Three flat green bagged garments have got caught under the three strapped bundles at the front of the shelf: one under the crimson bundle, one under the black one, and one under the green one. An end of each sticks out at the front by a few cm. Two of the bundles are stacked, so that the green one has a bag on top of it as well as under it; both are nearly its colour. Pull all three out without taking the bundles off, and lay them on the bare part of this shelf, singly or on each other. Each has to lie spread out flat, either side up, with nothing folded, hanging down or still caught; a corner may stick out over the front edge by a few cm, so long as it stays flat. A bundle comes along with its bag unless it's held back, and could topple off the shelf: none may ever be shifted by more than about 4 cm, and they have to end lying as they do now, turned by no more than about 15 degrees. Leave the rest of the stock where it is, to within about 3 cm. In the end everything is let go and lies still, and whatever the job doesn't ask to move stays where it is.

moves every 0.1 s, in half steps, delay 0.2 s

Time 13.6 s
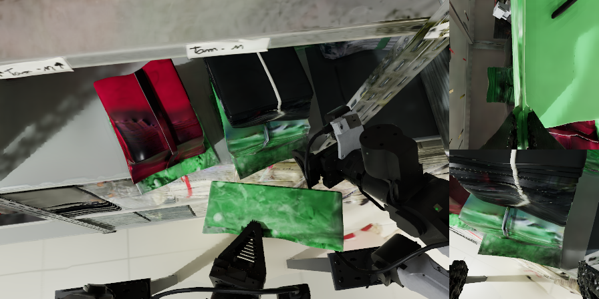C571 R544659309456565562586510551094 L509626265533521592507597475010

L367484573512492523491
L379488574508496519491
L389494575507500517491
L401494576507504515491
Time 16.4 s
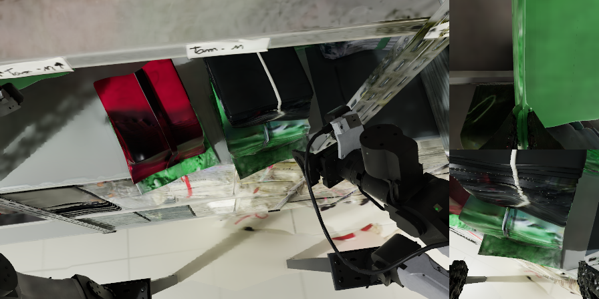C571 R544659309456565562586510551094 L374652346493523597513597478010

L533582447500508506491
L538584433498508506491
L537578421496508504491
L540596407488508497491
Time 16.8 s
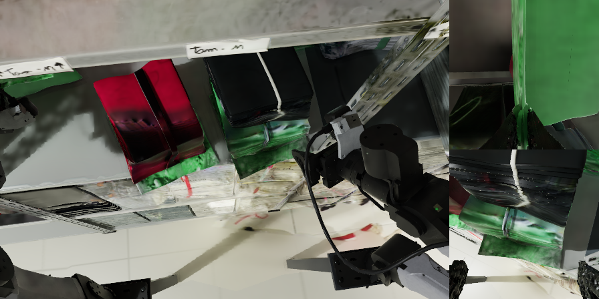C571 R544659309456565562586510551094 L376662343493524597512597477010

L542590407492510499491
L543568415500512506491
L545558421505514508491
L544560425507514509491
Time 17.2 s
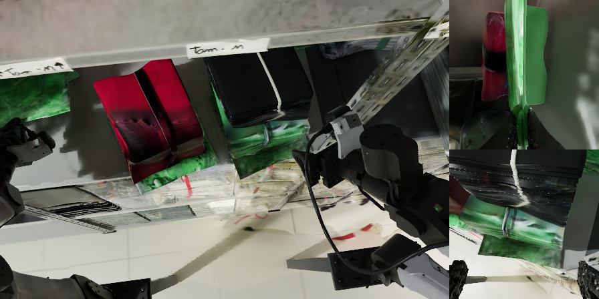C571 R544659309456565562586510551094 L380678329492532594517594469010

L544564429507514509491
L544574431505516506491
L543564445505516506491
L540544457507516507491
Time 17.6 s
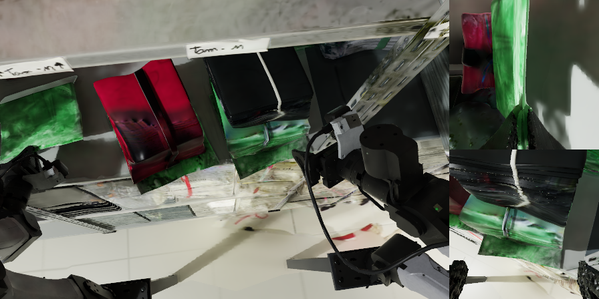C571 R544659309456565562586510551094 L384690316491534593517593467010

L534516479509518509491
L529502488509516507491
L529502492508516503491
L531506491504514500491
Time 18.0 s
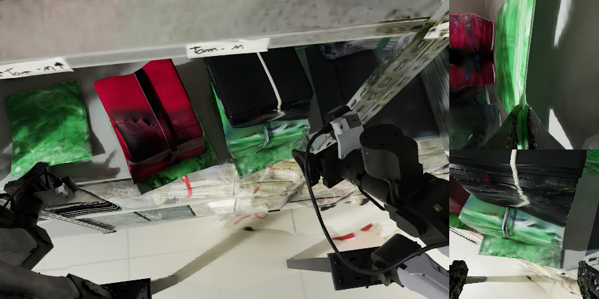C571 R544659309456565562586510551094 L386699309491535593515593467010

L531510489502514498491
L531510489502514498491
L529510492502514498491
L522506496502510498491
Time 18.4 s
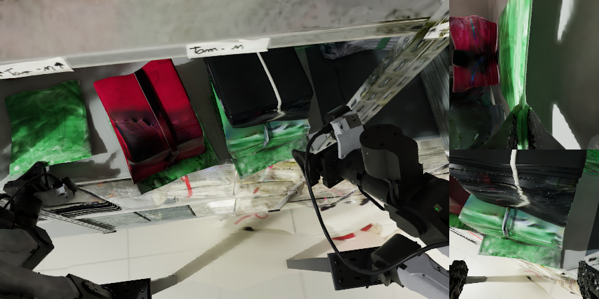C571 R544659309456565562586510551094 L387698309491533594513594468010

L514500499502508498491
L508498501
hold
hold
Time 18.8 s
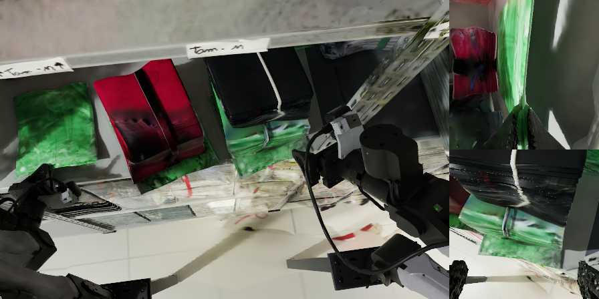C571 R544659309456565562586510551094 L389699308496532594512594468010

hold
hold
hold
L498502500498498500523
L498502500498498500523
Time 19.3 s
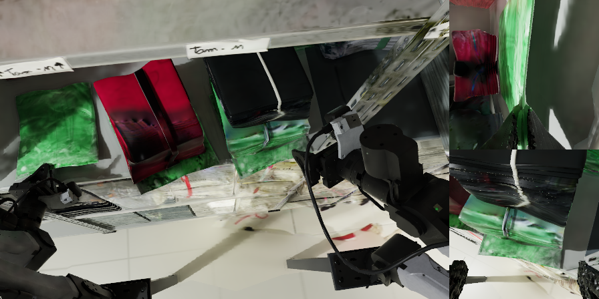C571 R544659309456565562586510551094 L390699308497532595512594469010

L498502500498498500518
hold
hold
hold
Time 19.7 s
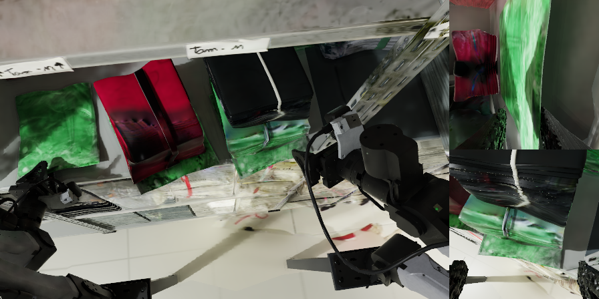C571 R544659309456565562586510551094 L390699308497532595512594469031

L506502474498492502500
L512502449496484504500
L520472433494480505500
L517434435497478512500
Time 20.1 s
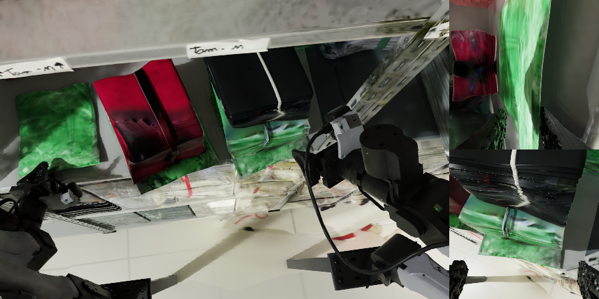C571 R544659309456565562586510551094 L391700306497533594513594468031

L518392455497484510500
L519382469494490501500
L536398473485494489500
L552424474474496472500
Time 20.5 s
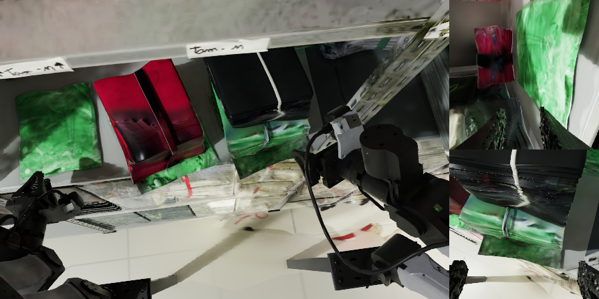C571 R544659309456565562586510551094 L395687298487529595507596471031

L580444479469500465500
L600446482469504467500
L622468486470508469500
L627478489474508476500
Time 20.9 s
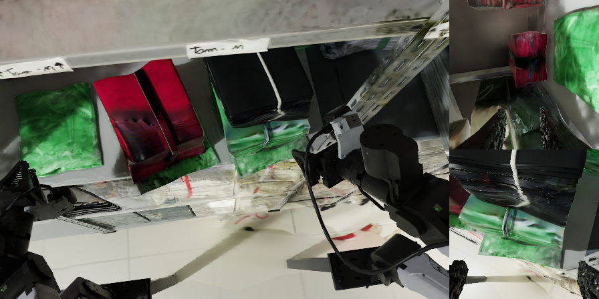C571 R544659309456565562586510551094 L404659297488524596499597476031

L631490491477506482500
L623482494483502489500
L615478498491494493500
L604474501498486496500
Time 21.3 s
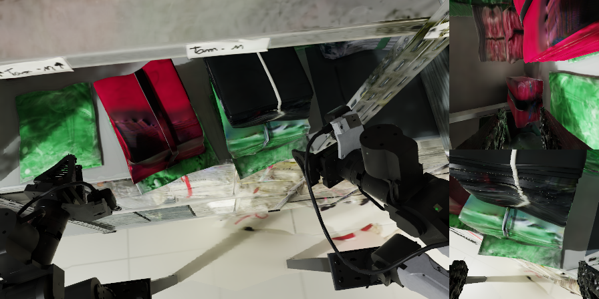C571 R544659309456565562586510551094 L432653297510533594500594466031

L600492502504476496500
L596502506510468495500
L592508506521462490500
L592516508527458484500
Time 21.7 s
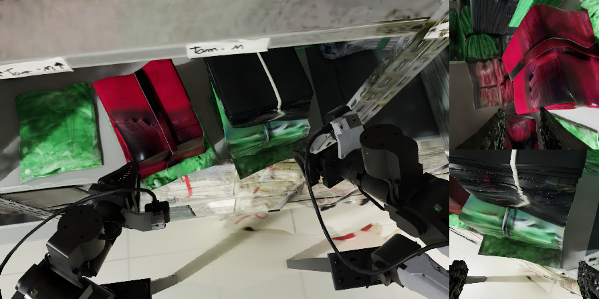C571 R544659309456565562586510551094 L460656294524542588493591459031

L590530503530456478500
L596536498532458475500
L603536495535460471500
L609530493535464465500
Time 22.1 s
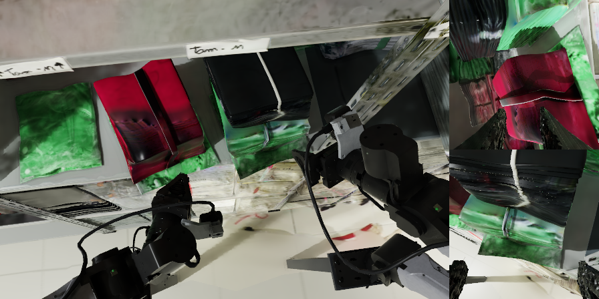C571 R544659309456565562586510551094 L481669291516542590488591460031

L620520504533466461500
L630516509532470456500
R482520495498512502500 L626524525527474460500
R463540489498524502500 L618536532523478470500
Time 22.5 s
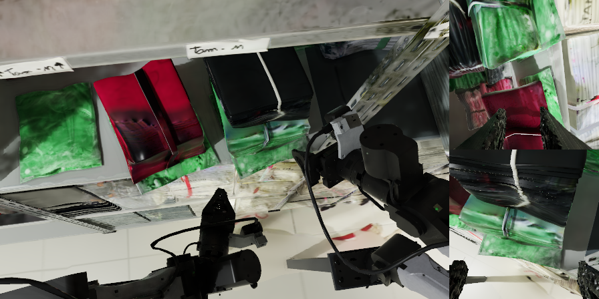C571 R544659309456565562586510551094 L500684288508534594490594467031

R451558486498534504500 L606542547518482475500
R456560494500546504500 L604544555514486481500
R463558505501556506500 L584544551511490485500
R465550509503560510500 L564544550511490489500
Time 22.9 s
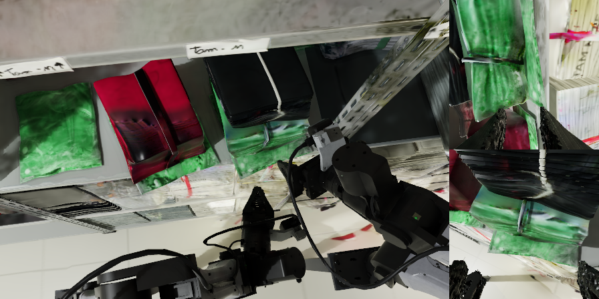C571 R536665304458566562587511548094 L521695292506527596501596473031

R483526515505548510500 L531528533509492493500
R499504518507536511500 L514510519506494495500
R508490519507524509500 L503494510506494497500
R507492513506516504500 L503492510506494495500
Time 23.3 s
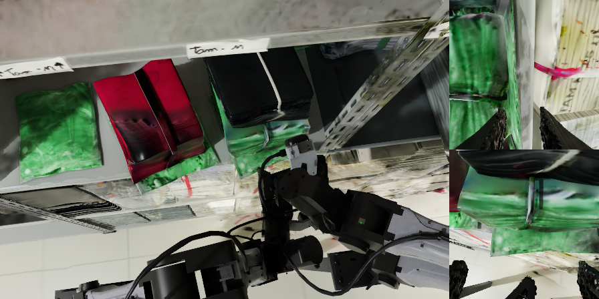C571 R529675302470568567594511531094 L531703298505525597505597475031

R507496507504510500500 L503492510506494497500
R506498504504508498500 L501492510506494497500
R504500502 L499496508504494498500
L494500505504494500500
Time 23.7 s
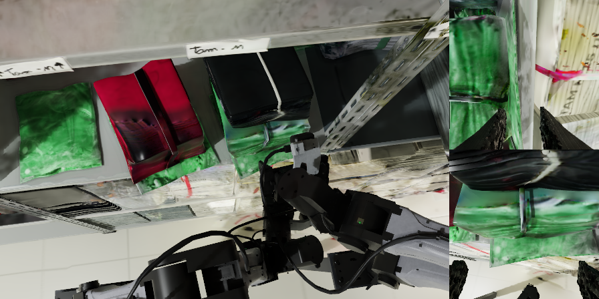C571 R530673304472565571596514525094 L532703298505524597505597475031

L492502503
L494502501
hold
hold
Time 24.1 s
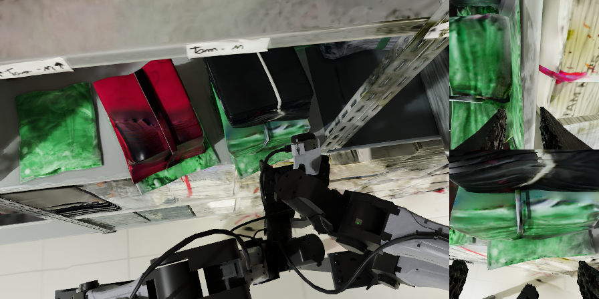C571 R531673305475564572597513522094 L532702299504522597507597477031

hold
hold
R495520514498496500500 L491510517500500500522
R490538527 L481518533500498500522
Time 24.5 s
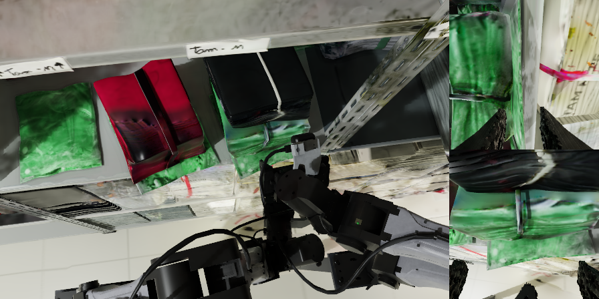C571 R531673305475564572597513522094 L531702299503522598507597478031

R488538525 L481518533498500500512
R490542525498492502500 L481514533
R488534523500490504500 L490510527496506502500
R488534525500490504500 L490512525496508502500
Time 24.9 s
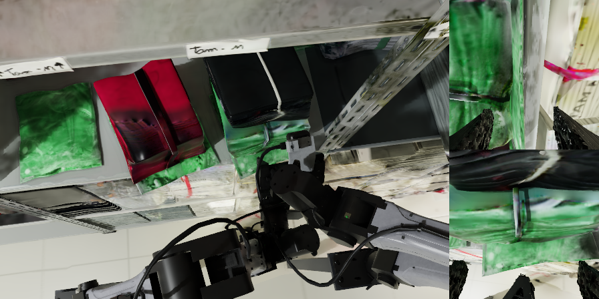C571 R530678307476565572597512522094 L528703304499521598509598480053

R488532519500490502500 L492514521496508502500
R489524517500492502500 L493516515496510504500
R491518513500492504500 L495516510496510504500
R493516513500494502500 L495516508496510504500
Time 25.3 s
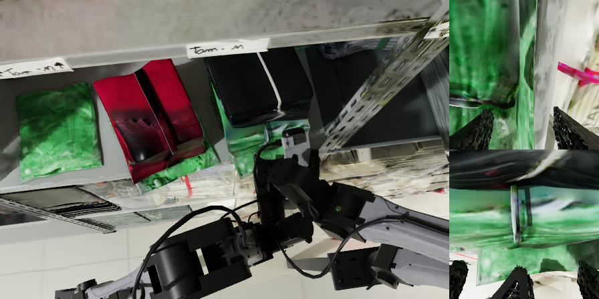C571 R528682311475565572596512523094 L526702310498520598510598480053

R497516512498494502500 L497516508494510503500
R497518510498494502500 L495516510494510503500
R499518510 L495516510494510503500
R500516506 L496516504496508504500
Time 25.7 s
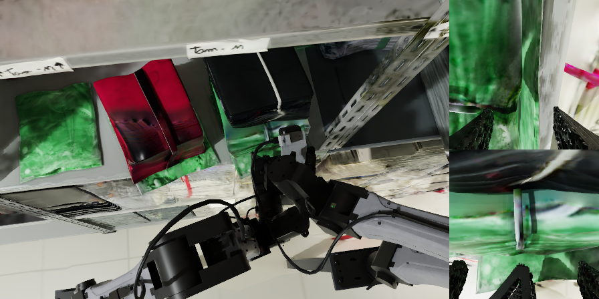C571 R527684313473564572596513524094 L526702312499520598510598480053

R502516502 L500516498496508504500
R502512500 L501518492496510504500
R504512500 L503516492494510503500
R504514500496496498500 L503516492494508501500
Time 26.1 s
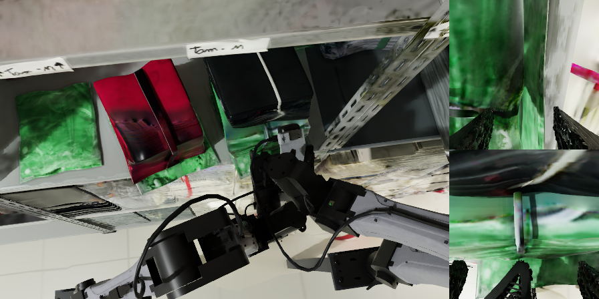C571 R526684314472563572596514525094 L525702314499520598509598480053

R504514500496496498500 L501516492494508501500
R504512498 L501512492496506502500
R502508498 L500508494
L502502496
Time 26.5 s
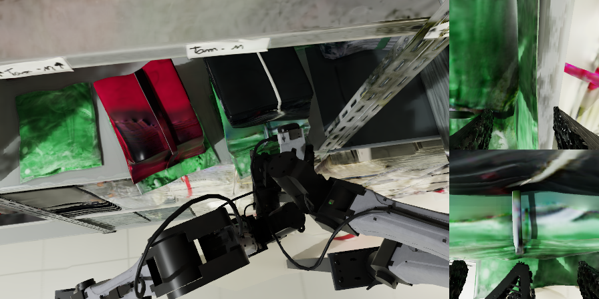C571 R527685314472564571596513525094 L525704314501521598508597479053

hold
hold
hold
hold
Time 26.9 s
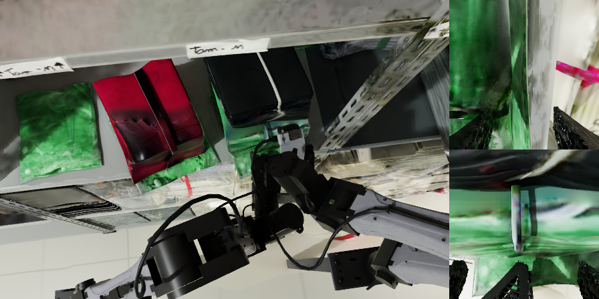C571 R527686314471565571596513526094 L525705313502523597507597477053

R500498504 L502498498500500498460
R499498508 L500498500500500498460
R499496512 L500498500500500498465
R495494516 L500498500500500498485
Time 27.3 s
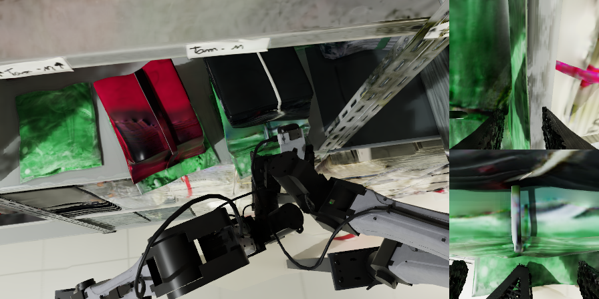C571 R527686314471565571596513526094 L525705313502523597507597477035

R491490517 L500498500500500500488
R486486519 L500500500500500500489
R484476521 L505500492500500500489
R482468523503498506500 L509502483
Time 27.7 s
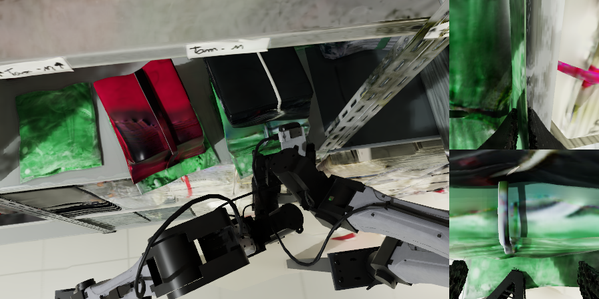C571 R528688315474567570596512525094 L525704313502522598507597478011

R482466523503498506500 L512502479
R484470519504498504500 L514502473
R485476513 L514502475
R485478509 L514504475
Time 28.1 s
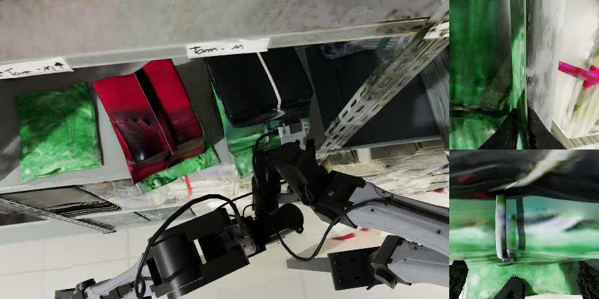C571 R528687317473566570596512525094 L525704313502522598507597478011

R487478509 L514506475
R487478509 L514506475
R487478509 L514506475
R487480509 L514506475
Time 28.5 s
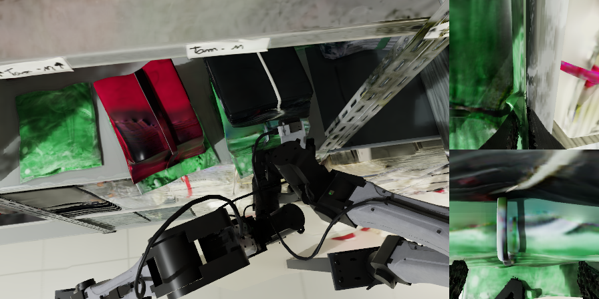C571 R528686318473566570596512526094 L525704313501521598507597479010

R489482509503502506500 L514506475
R489484509503502506500 L514506475
R489484509503502506500 L514506475
R489484507503502506500 L514506475
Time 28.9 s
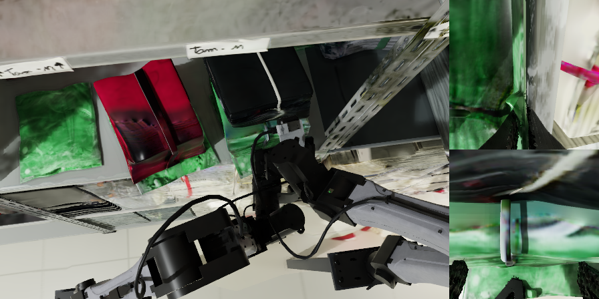C571 R528686318473567569596511527094 L525704313501521598507597479010

R491486507505502506500 L514506475
R491486507505502506500 L514506475
R491486507505502506500 L514506475
R491486507505502506500 L514506475
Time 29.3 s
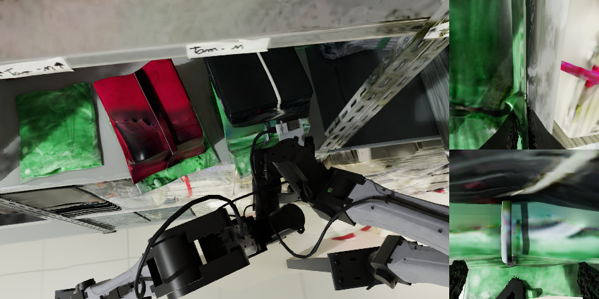C571 R527686318473567569596511527094 L525704313501521598507597479010

R493488507505502506500 L514506475
R493488507503502506500 L514506475
R494488505503502506500 L514506475
R494488505503502506500 L514506475
R494488505503500506500 L514506475
R494490505504500504500 L514506475
R494490505504500504500 L514506475
R496490506 L514506475
R496492504 L514506475
R496492504 L514506475
R496492504 L514506475
R496492504 L514506475
R496492504 L514506475
R496494504 L514506475
R498494504 L514506475
R498494504 L514506475
R498494504 L514508475
R498494504 L514506475
R498494504 L514506475
R498494504 L514506475
R498494504 L514506475
R498494502 L514506475
R498494502 L514506475
R498492506 L517506469
R497490508 L519508465
R497488510 L523506460
R497486510 L526506456
R497484512 L528508450
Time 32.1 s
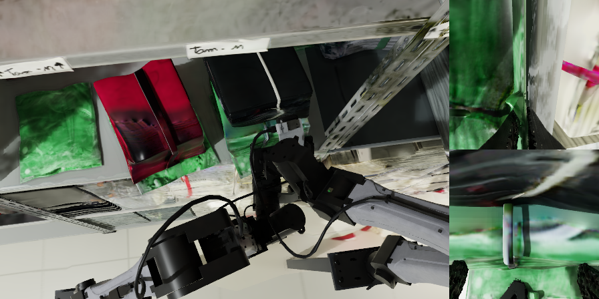C571 R527685318472567569596512527094 L525704313500521598508597479010

R497484514 L531508446496506500491
R497482516 L533508441496506500491
R497480518 L535508437496508500491
R497478518 L536506433496510500491
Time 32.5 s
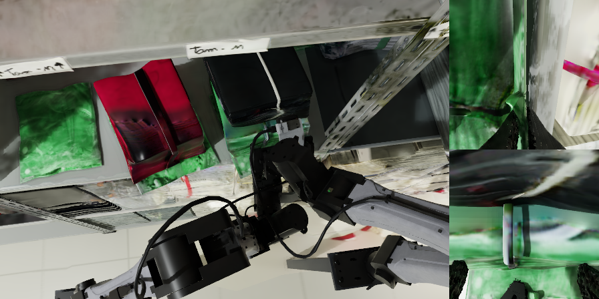C571 R527685318472567569596512527094 L525703313497521598508598479010

R498478520 L538504427498512500491
R500480520 L541504423498512500491
R502480520 L543502419498514500491
R502480520 L543500415496514500491
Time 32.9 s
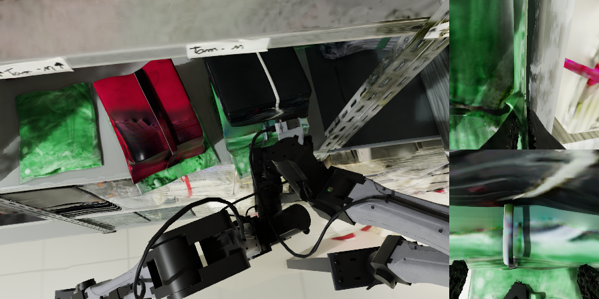C571 R526685318471567569595513527094 L524703313495521598509597480010

R502482520 L546500411496514500491
R504482520 L546500407498516500491
R506482521 L548500404498516502491
R506484521 L548498402498518502491
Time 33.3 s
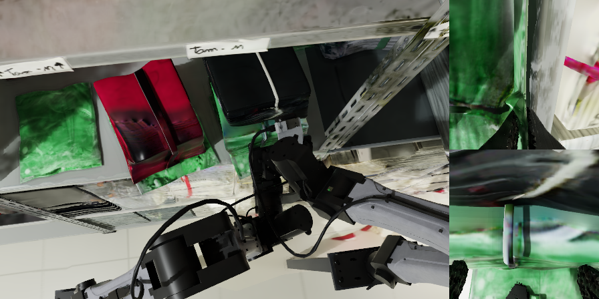C571 R526684318471567568595514527094 L524703312494521597510597479010

R508484521504504498500 L551496400498518502491
R508484521506504497500 L553496398498520502491
R512486521506504497500 L554494400498520502491
R514486521506504495500 L554492402498522500491
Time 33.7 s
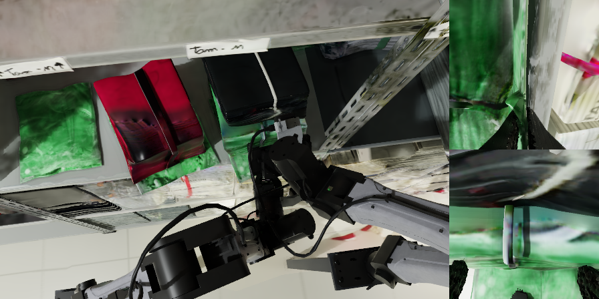C571 R525684318469567568595515528094 L524703310492521597510597480010

R514486521506504495500 L556490402498522500491
R514486521506504495500 L558488401498522500491
R514488521506504495500 L560488401498522500491
R516488519506506495500 L562486401496524500491
